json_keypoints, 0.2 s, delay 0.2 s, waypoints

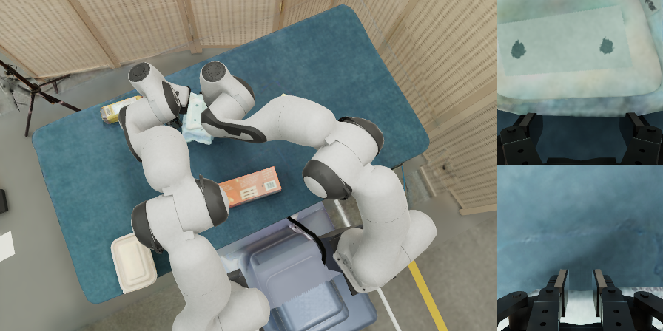R 638 43 74, 1 3 -100, -88 48 0, 20. L 677 170 75, -10 -18 -98, -88 48 0, 61. Camera 144 131 1342, 21 -9 -97, -37 -93 1
{"right": {"points": [636.6, 39.0, 193.5, 655.9, 33.0, 73.5, 620.5, 52.2, 73.6]}, "left": {"points": [689.9, 192.2, 192.6, 641.9, 189.8, 75.4, 712.9, 151.1, 75.0]}}

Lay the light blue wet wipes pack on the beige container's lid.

{"right": {"points": [578.3, 105.6, 226.9, 598.5, 100.9, 107.0, 563.3, 120.7, 107.1]}, "left": {"points": [618.9, 248.6, 220.9, 570.6, 241.0, 104.1, 644.0, 207.1, 104.0]}}
